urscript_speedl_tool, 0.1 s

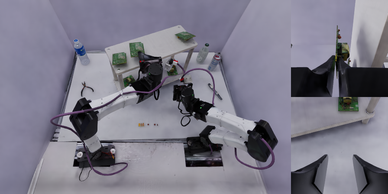R 205 794 509, -15 37 92, 99 -1 17, 45. L -13 558 564, -14 0 99, 2 100 1, 4. Camera 941, 1 86 51, 100 -1 0

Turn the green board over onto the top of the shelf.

speedl(in_tool([0.000, 0.000, 0.000, 0.00, 0.00, 0.00]), a=5) # right
rq_move(123) # right
speedl(in_tool([0.000, 0.000, 0.000, 0.00, 0.00, 0.00]), a=5) # left
rq_move(255) # left
